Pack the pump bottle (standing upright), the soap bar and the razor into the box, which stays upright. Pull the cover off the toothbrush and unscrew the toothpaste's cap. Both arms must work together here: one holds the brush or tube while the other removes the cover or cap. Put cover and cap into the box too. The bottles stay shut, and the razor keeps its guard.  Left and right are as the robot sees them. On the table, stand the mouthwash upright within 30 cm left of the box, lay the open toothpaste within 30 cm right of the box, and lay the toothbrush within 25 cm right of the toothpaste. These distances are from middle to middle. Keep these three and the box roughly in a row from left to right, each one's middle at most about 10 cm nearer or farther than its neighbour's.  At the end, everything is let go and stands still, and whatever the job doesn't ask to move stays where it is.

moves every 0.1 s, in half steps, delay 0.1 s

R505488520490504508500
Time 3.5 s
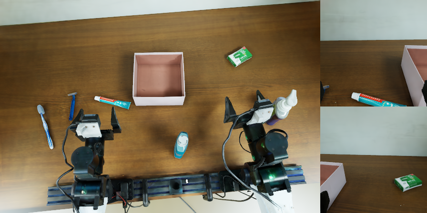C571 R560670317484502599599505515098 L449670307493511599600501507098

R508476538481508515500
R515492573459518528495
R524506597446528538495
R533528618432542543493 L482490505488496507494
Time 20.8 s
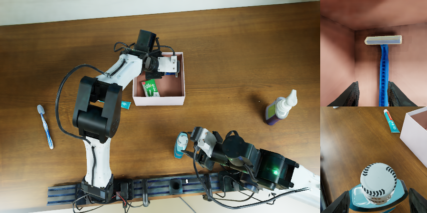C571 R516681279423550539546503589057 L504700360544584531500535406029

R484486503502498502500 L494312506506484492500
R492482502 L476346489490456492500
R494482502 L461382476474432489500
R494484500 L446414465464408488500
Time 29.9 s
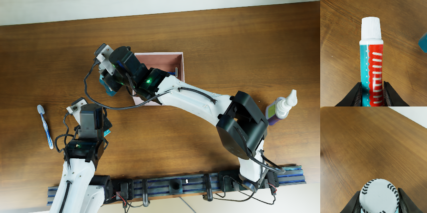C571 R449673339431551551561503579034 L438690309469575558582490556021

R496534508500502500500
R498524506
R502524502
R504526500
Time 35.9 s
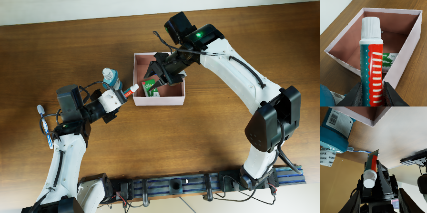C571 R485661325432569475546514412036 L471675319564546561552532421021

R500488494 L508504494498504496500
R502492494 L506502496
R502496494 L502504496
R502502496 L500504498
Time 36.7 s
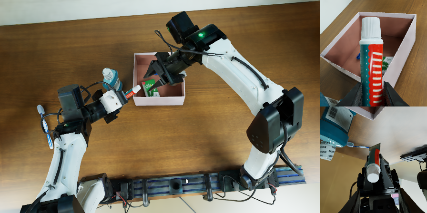C571 R485659324430567475546515413036 L472675318566545560551532420021

L498504498
L500504498
L500504498
hold
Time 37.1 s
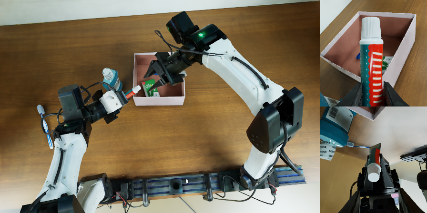C571 R485659324430567475546516413036 L472675318566545560551531420021

hold
hold
hold
R478524493496502496500
R459548488492502494500
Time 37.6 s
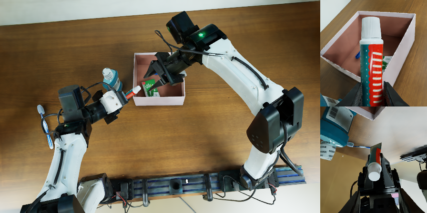C571 R485659324429566475546516413036 L472676318566545560551531420021

R455558482488504489500
R455564474487502487500
R466546488490504490500
R478526503494504492500
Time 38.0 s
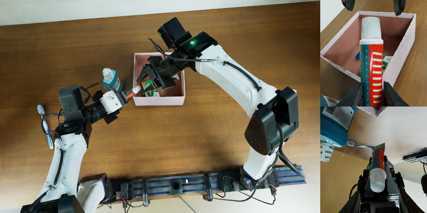C571 R479663322429566475546517413036 L472675318566545560551531420021

R486518507496504494500
R488516507496502494500
R488516505496502496500
R488516505
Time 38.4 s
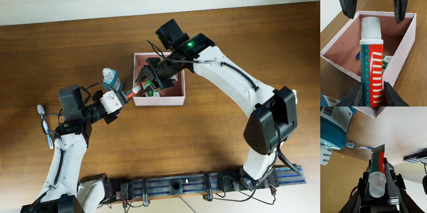C571 R478664322429566475545516412036 L472676318566545560551531420021

R488516505496502494500
R488516505496502494500
R490514504498500496494
R494506500500500498494
R496500500500500498488
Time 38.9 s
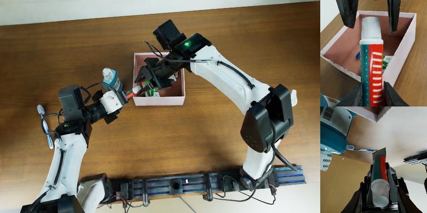C571 R477666323430567475545514412031 L472676318566545560551531420021

R498498500500500500488
R498500500500500500488
R498500500500500500488
R500500500500500500490
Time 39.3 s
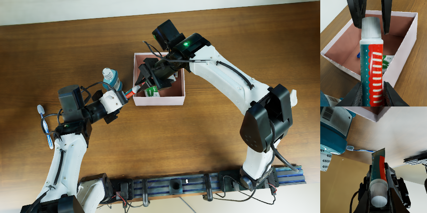C571 R477666323430567475545514412018 L471676319565546561552531420021

R500500502500500500490
R500500500500500500494
R500500500500500500494
R500500500500500500494
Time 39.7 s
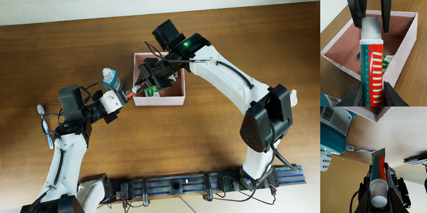C571 R477666323430567475545514412018 L471676319565546561552531420021

R500500502500500500504
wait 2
R498496502522482507500
R498492504543464514500
R496490504573438523500
R496488506597418530500
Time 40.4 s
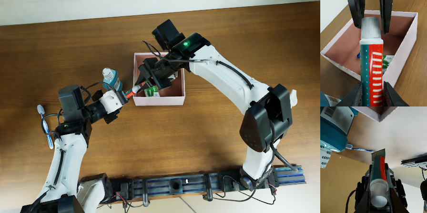C571 R477665322431568475554527420018 L471676319565546560552531420021

R498490506613404535500
R498490504618398537500
R498492504622394538500
R500492504622394538500
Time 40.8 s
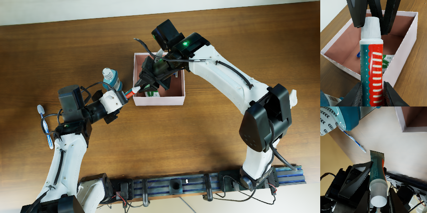C571 R478666321431569478572565476018 L471676319565546561552531420021

R500494502622392538500
R500496502622392538500
R500498500622392540500
R500500498622390540500 L504496498
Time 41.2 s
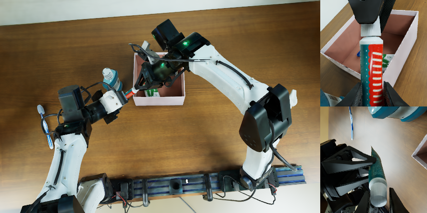C571 R479667320430569480558571540018 L471676319565546561552531421021

R500500498620390540500 L504496498
R500502496620390538500 L504494498
R500502496611398535500 L504496498
R500500496601408533500 L504494498
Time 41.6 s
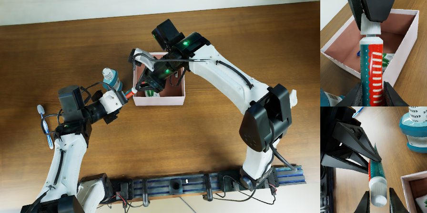C571 R480669320428567481512538592018 L471676319564547561553531421021

R508474506575436525500 L504494498
R515450515551460520500 L504494498
R527440519531478515500 L504496500
R531436523521488515500 L498500504
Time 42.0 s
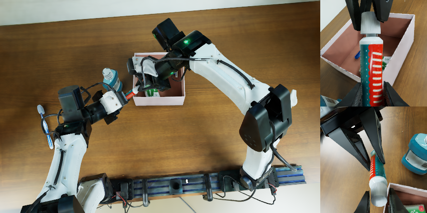C571 R483667320429567479478507597018 L473675317568544559551530419021

R530458545522500503500 L492506508500496506500
R531488557521510489500 L490506508500494506500
R538538578522524461500 L484508509498490508500
R551576602523536441500 L484510509496490508500
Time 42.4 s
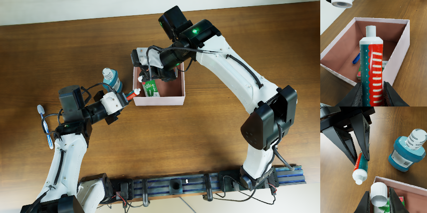C571 R486662327429569487479496598018 L473674317570543558549530418021

R563596621527544429500 L486508509498492506500
R568598625529548427500 L488504509500492506500
R570590597525542435500 L492500508500494504500
R569586569517536443500 L494500508
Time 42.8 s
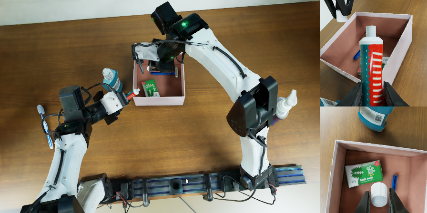C571 R492675344454589509495488599018 L472676317567545559550530419021

R550554538510524462500 L496496506
R531526519505514478500 L498496504
R516504507504506490500 L500494502
R508496500502504494500 L500494502
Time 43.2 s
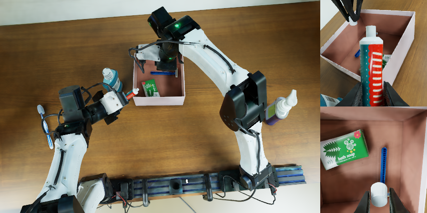C571 R499684351474595518504482598018 L472676318566546559551531420021

R506498498 L500494502
R504498498 L500496502
R504500498
hold
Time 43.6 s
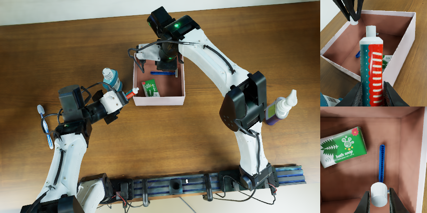C571 R499684351476595519504482598018 L472676318566546560551531420021

hold
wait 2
R506534490496500498500
R513570483492500496500
R515596479490500494500
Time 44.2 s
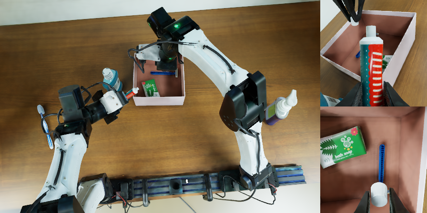C571 R499688350477596518504483598018 L472676318566546560551531420021

R513592483494500496500
R508584490
R511588486
R511586486
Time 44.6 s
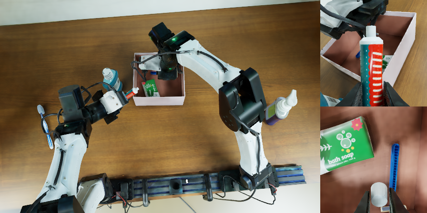C571 R500701350477596517504483598018 L472676318566546560551531420021

R511586486494500498500
R511576488494500498500
R511566488494500498500
R504534498498500500500
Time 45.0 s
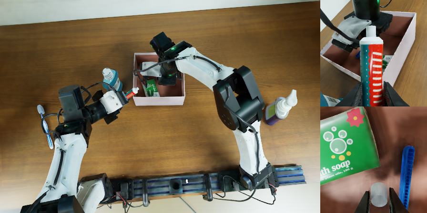C571 R500711349477596518504482598018 L472676318566546560551531420021

R496510508502500502500
R498504508
R498504506
R498504506
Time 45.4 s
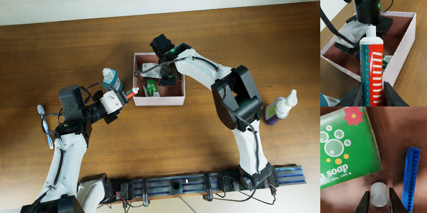C571 R500712350476595518504482598018 L472676318566546560551531420021

R498504506
R498504506
R498504506
R500504504500500500514
R500504502500500500514
R500502502500500500509
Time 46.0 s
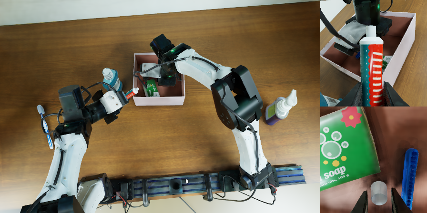C571 R500713350476595519504482598030 L472676318566546560551531420021

hold
hold
hold
hold
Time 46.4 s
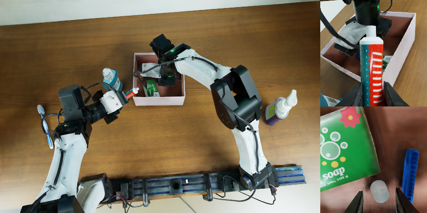C571 R499713350476595519504482598030 L472676318566546560551531420021

hold
R494462510504500504500
R487424519506500506500
R487384515506500506500
R492358510506500506500
R500346500508502506500
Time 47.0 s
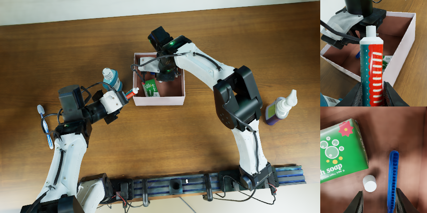C571 R498701352477596518504483598030 L472676318566546560551531420021

R504334496510504508500
R542374462506518502500
R575416431504534498500
R608438407504552498508
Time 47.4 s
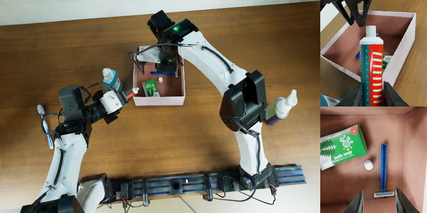C571 R501686349477595519508482598030 L472676318566546560551531420021

R620442407510566500508
R626434412518574505508 L511464513496498500500
R628428414522578507500 L523428527494496500500
R632432416524582509506 L546398534480488499500
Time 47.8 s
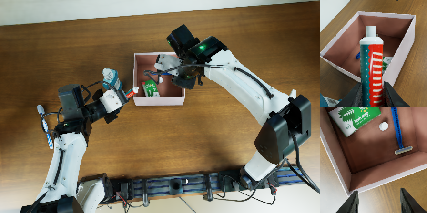C571 R520676330485594530539478589042 L474670320567546558550530419021

R632438418524584511500 L560392535466480498500
R634444418523584513506 L582408542452470498500
R638448416521584513505 L592424552444460497500
R638448418523584517507 L605458561440448499500
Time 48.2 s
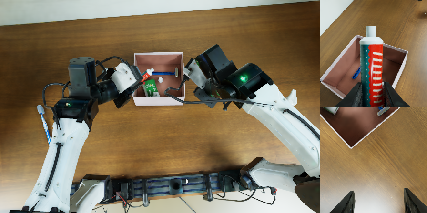C571 R538665316493589546571472564049 L490651325567556550553512416021

R636446422527584519505 L607476567440440501500
R638456424529586523507 L609498571446434504500
R642468424531586525505 L609508573454430506500
R649500431529590527507 L607530571462428508500
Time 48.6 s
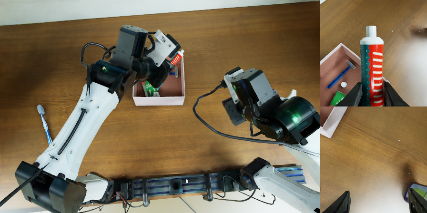C571 R555657305502582557591475532057 L511647334558569544566491426021

R651524439527590529505 L603544571467428511500
R640564458523584527507 L589576566471432517500
R617594475523570527505 L577596562475436521500
R589620488517548519505 L558620551479446525500
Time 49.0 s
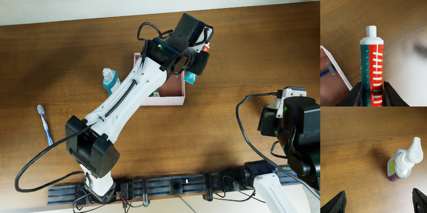C571 R581659298526571566596490473066 L533656344543580541584482449021

R566626497517532513500 L544630544483454527500
R540604504514516507500 L532638536485462531500
R526584501510510502500 L529638531489466532500
R510532504510502498500 L523628525495474528500
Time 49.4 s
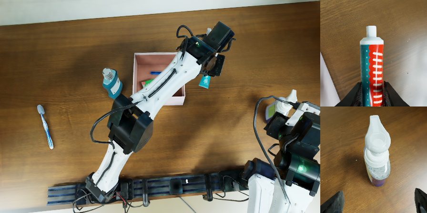C571 R595676299540565565585500448069 L543679350524590535594488468021

R502494502510498496500 L515616521497478526500
R498486502508496496500 L488620499495484526500
R498488502506496496500 L469632485493490528500
R496488502506498496500 L470602489497494522500
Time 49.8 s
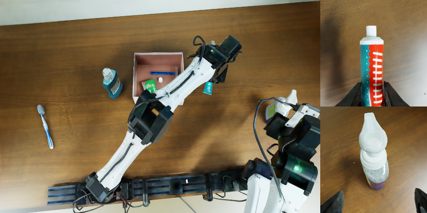C571 R596678299540563566585501447069 L547702352512594531597495477021

R498490502506498496500 L482574499501496516500
R500488500506500496500 L490542504506496510500
R498490500506498498500 L486526499505496512500
R500492500 L480524493503496514500
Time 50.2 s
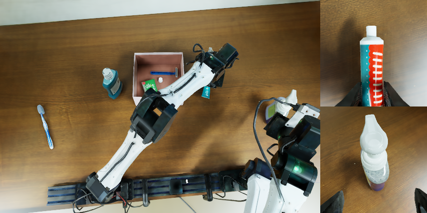C571 R596677299541562567585501447069 L547709353511595530597496477021

R498496500 L480520495503498514500
L482520493501498514500
L484518495501498512500
L486516495502498510500
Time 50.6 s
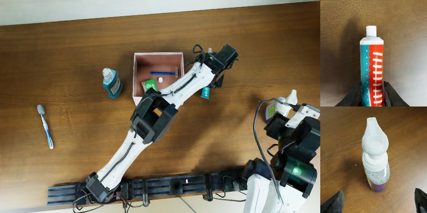C571 R595677299540561568586501448069 L547709352509595531598498478021

L486516495500498508500
L490510496500500506500
L496504500
hold
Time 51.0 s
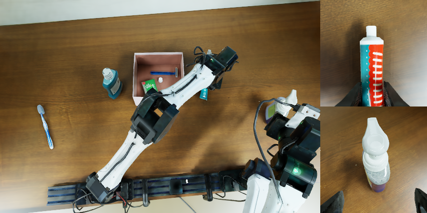C571 R595677299540561568586502449069 L545711352505595532598502479021

hold
hold
hold
hold
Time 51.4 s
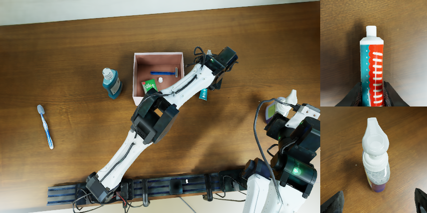C571 R595677299540561568586502449069 L545711352505595532598502479021

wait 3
L496514494498500502500
L491530488496500504500
L496520494498500502520
L506500504502500496520
R507532518496502502500 L506496504500500496512
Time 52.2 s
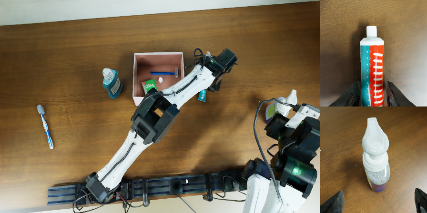C571 R595677299540561568586502449069 L544713351503595531598504479039

R514564537492502504500 L506498504
R522596551488502507500 L514458511504500494500
R524616549482502509500 L521420519508500490500
R520592539486504507500 L511386517511498488500
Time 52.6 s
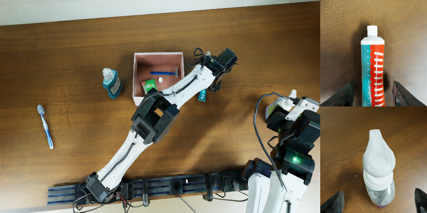C571 R599681308540558571586502449069 L544711351503595531598504479039

R515574527486502505500 L498370510509498488500
R507538514492502502500 L457388486504496496500
R506512506496502500500 L431384479506492494500
R502506500 L413360480510490490500
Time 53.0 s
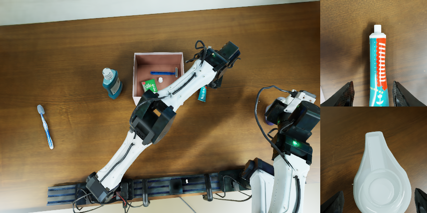C571 R602688314539561569586502449069 L540700347501596529597506478039

R502504500 L406344494517488487500
R502504500 L398342503519484487500
R502504500 L392348501519484487500
R502504500498502500494 L380366493516484493500
